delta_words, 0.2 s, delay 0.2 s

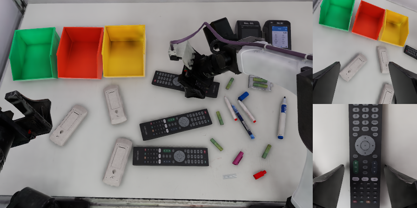R 79 679 380, -61 77 15, 26 2 96, 71. L -289 461 206, -9 33 94, 96 -23 18, 86. Camera 703, -3 91 42, 100 4 0

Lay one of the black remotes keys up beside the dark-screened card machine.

R right 1 away 1 tipaway 0 close 4 L right 0
